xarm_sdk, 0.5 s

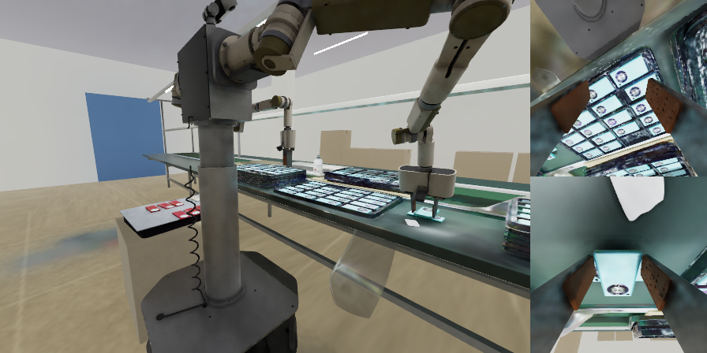R 522 -578 27, 34 0 -94, 1 100 0, 54. L 381 -21 161, 0 0 -100, 50 87 0, 67. Camera -371 -762 283, 62 76 -18, 78 -63 0
right.set_servo_cartesian([521.7, -578.1, 27.4, 179.9, 19.9, 179.4])
right.set_gripper_position(545)
left.set_servo_cartesian([380.7, -20.7, 161.2, -179.9, 0.1, 149.9])
left.set_gripper_position(676)

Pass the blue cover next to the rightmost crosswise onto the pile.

right.set_servo_cartesian([520.0, -578.3, 22.8, 179.8, 19.6, 179.5])
right.set_gripper_position(674)
left.set_servo_cartesian([380.7, -20.7, 161.1, -179.8, 0.0, 149.8])
left.set_gripper_position(657)
